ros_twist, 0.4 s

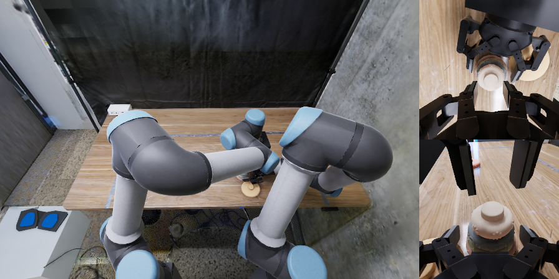R 467 -153 34, 16 87 -47, 98 -18 0, 85. L 472 -150 121, 0 0 -100, -100 -7 0, 37. Camera -121 44 930, 68 -2 -74, -3 -100 0

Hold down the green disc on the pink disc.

right_twist: {linear: {x: 0.001, y: -0.001, z: 0.001}, angular: {x: 0.00, y: 0.00, z: 0.02}}
right_gripper: {position: 0.044}
left_twist: {linear: {x: 0.000, y: 0.000, z: 0.000}, angular: {x: 0.00, y: 0.00, z: -0.30}}
left_gripper: {position: 0.037}
